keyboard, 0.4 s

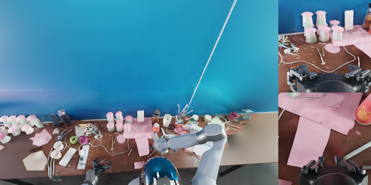R 117 1198 463, -14 94 32, 91 0 41, 27. L -264 1114 337, 19 55 81, 97 0 -23, 103. Camera 1250, 0 72 69, 100 0 0

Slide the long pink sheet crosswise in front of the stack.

R> a13 f12 w15 e13
